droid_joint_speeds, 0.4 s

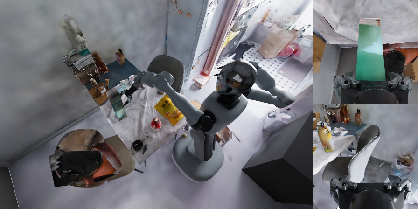R joints -135 50 111 122 56 -30 -49, 300 -448 219, 76 31 -57, 38 -93 1, 101. L joints 121 81 -44 -66 -17 34 73, 610 462 202, 6 86 -50, -100 8 1, 94. Camera -98 659 1201, 41 -35 -84, -65 -76 0

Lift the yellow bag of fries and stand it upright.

[0.00, 0.00, 0.00, 0.00, 0.00, 0.00, 0.00, 0.00, -0.03, 0.04, -0.01, -0.01, -0.01, 0.00, 0.05, 0.06]
